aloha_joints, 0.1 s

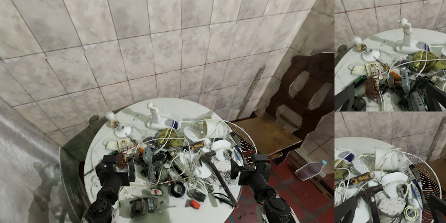R joints 32 -4 -3 125 -4 -27 1, 439 -251 306, 92 0 -40, 0 -100 1, 89. L joints -32 4 2 -126 4 26 1, 439 238 314, 93 -2 -38, -2 -100 0, 89. Torso joints -135. Base. Head 0 49. Camera 158 58 936, 66 -1 -76, -1 -100 0
[-0.556, 0.071, 0.034, -2.193, 0.070, 0.454, 0.010, 0.99, 0.551, -0.064, -0.057, 2.179, -0.065, -0.465, 0.018, 0.99, -0.135, 0.000, 0.000, 0.000, 0.000, 0.851]

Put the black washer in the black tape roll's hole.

[-0.556, 0.071, 0.034, -2.193, 0.070, 0.454, 0.010, 0.99, 0.551, -0.064, -0.057, 2.179, -0.065, -0.465, 0.018, 0.99, -0.135, 0.009, 0.000, -0.001, 0.000, 0.850]
